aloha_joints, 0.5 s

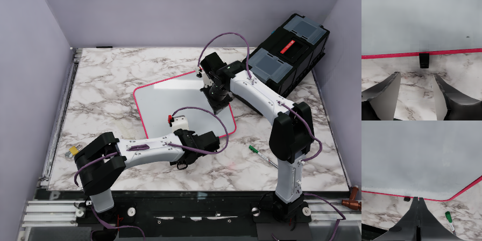R joints 31 114 101 -61 1 2, 350 -88 117, 22 12 -97, 48 -88 0, 0. L joints -65 100 66 -51 -33 -79, 196 46 59, 53 17 -83, 27 -96 -2, 44. Camera -157 43 956, 48 0 -88, 0 -100 0
[-1.141, 1.738, 1.154, -0.891, -0.578, -1.370, 0.47, 0.544, 1.995, 1.768, -1.073, 0.022, 0.040, 0.00]

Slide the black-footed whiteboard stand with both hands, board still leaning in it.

[-1.135, 1.771, 1.151, -0.855, -0.572, -1.360, 0.45, 0.544, 1.996, 1.768, -1.074, 0.023, 0.040, 0.00]
